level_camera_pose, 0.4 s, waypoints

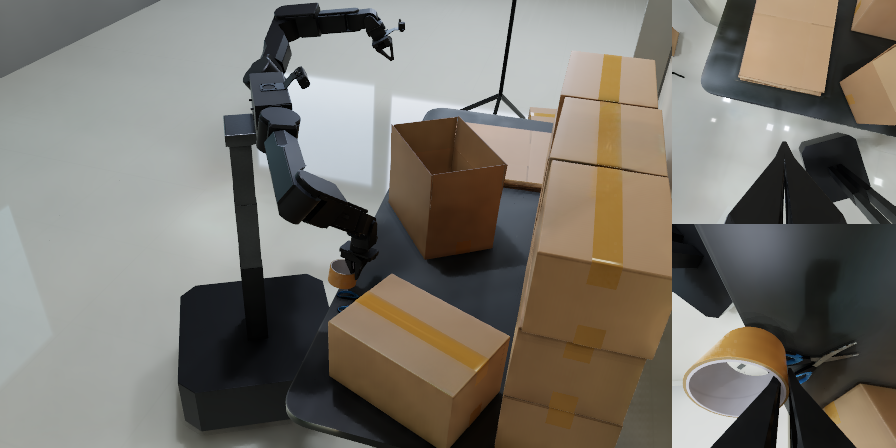R 58 1238 1538, -12 98 -17, 88 2 -48, 8. L 209 892 2424, 50 87 -4, -9 0 -100, 0. Base. Camera 1297, 0 56 83, 100 0 0
R514809634488598483588502452008 L552723856550587496491500400000 B500500500

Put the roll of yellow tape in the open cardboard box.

R523779643515599505597487480000
